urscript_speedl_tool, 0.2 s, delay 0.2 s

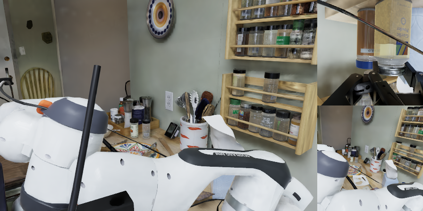R 326 442 658, 20 25 95, -98 0 21, 43. Camera 542, 0 26 96, 100 0 0

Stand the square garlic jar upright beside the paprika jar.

speedl(in_tool([-0.018, 0.000, -0.013, -0.01, 0.03, 0.03]), a=5)
rq_move(83)
